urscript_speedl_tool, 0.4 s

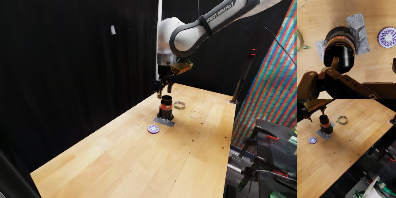R 89 293 580, 2 100 0, -66 1 -76, 88. Camera 460, 0 48 88, 100 -1 0

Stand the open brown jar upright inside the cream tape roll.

speedl(in_tool([-0.007, -0.055, 0.005, 0.01, -0.01, -0.01]), a=5)
rq_move(0)
